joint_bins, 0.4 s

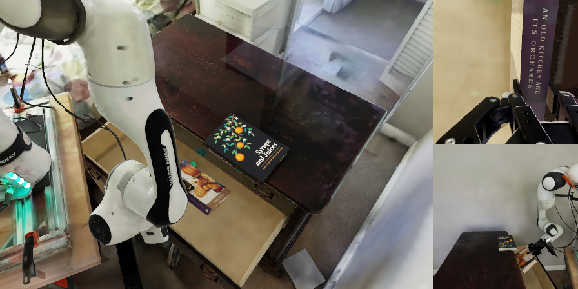R joints -9 48 -27 -137 117 115 -79, 397 -171 -68, 62 37 -69, 61 33 72, 31. Camera 331 -572 771, 21 52 -83, 93 -38 0

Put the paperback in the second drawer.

130 150 144 154 146 136 130 0
